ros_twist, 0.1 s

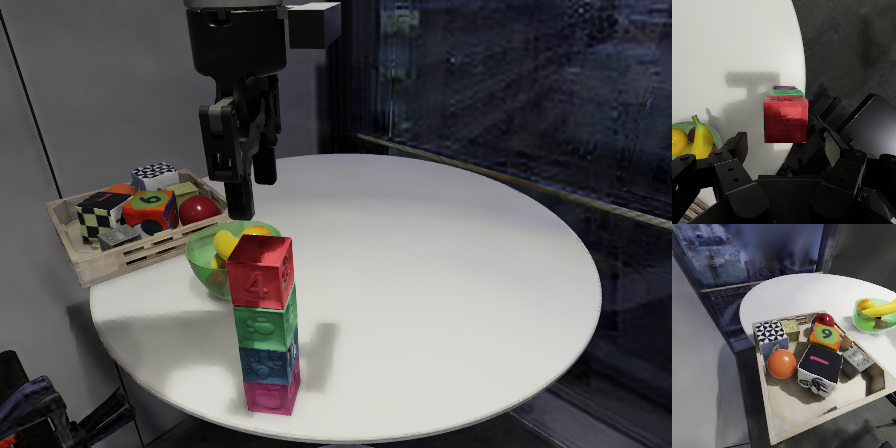R 404 -142 282, -1 -1 -100, -79 -61 1, 70. Camera 184 -479 461, 61 63 -48, 71 -70 -1

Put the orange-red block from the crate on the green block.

finished: true
